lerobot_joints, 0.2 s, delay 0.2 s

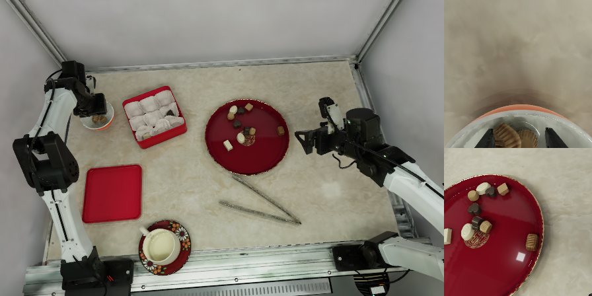R joints 19 74 50 -15 -10 7, 351 -248 183, 66 40 -63, 36 -91 -20, 90. L joints 5 141 123 -55 0 0, 544 451 45, 29 3 -96, 10 -100 0, 40. Camera -10 37 927, 40 -2 -92, -6 -100 0
{"right_j1.pos": 18.8, "right_j2.pos": 74.2, "right_j3.pos": 49.6, "right_j4.pos": -15.3, "right_j5.pos": -9.6, "right_j6.pos": 7.2, "right_grip.pos": 100, "left_j1.pos": 4.9, "left_j2.pos": 141.0, "left_j3.pos": 122.9, "left_j4.pos": -55.0, "left_j5.pos": 0.0, "left_j6.pos": -0.3, "left_grip.pos": 45}

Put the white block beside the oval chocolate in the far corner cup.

{"right_j1.pos": 18.8, "right_j2.pos": 74.2, "right_j3.pos": 49.6, "right_j4.pos": -15.3, "right_j5.pos": -9.6, "right_j6.pos": 7.2, "right_grip.pos": 100, "left_j1.pos": 4.9, "left_j2.pos": 140.9, "left_j3.pos": 123.3, "left_j4.pos": -55.3, "left_j5.pos": -0.1, "left_j6.pos": 0.1, "left_grip.pos": 43}
